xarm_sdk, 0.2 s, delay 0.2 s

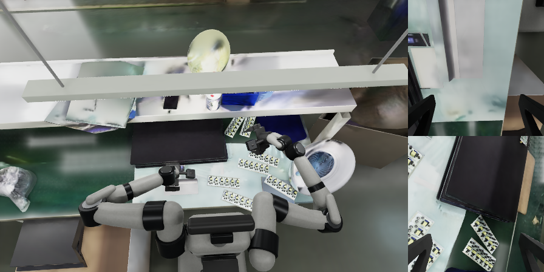R 438 -198 296, 34 60 -73, 78 25 57, 89. L 298 178 173, -1 0 -100, -100 2 1, 89. Camera -114 50 1323, 50 -3 -87, -7 -100 0
right.set_servo_cartesian([438.1, -197.9, 296.1, 141.7, -22.4, 124.5])
right.set_gripper_position(841)
left.set_servo_cartesian([297.9, 177.6, 173.5, 179.5, 0.0, -90.9])
left.set_gripper_position(842)

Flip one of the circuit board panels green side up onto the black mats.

right.set_servo_cartesian([452.1, -157.4, 251.0, 148.6, -32.4, 112.3])
left.set_servo_cartesian([300.1, 178.6, 174.7, 179.5, 0.0, -90.9])
